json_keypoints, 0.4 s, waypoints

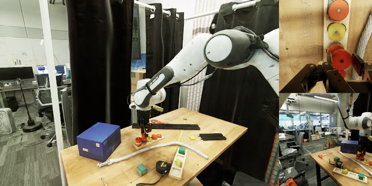R 672 -76 75, -1 -1 -100, -97 23 1, 35. Camera 136 473 532, 70 -67 -24, -69 -72 -2
{"arm": {"points": [673.0, -75.5, 194.6, 698.8, -82.3, 74.4, 644.7, -69.8, 74.9]}}

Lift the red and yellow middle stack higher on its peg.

{"arm": {"points": [678.1, -76.9, 191.5, 697.1, -81.5, 71.2, 656.4, -71.9, 71.7]}}
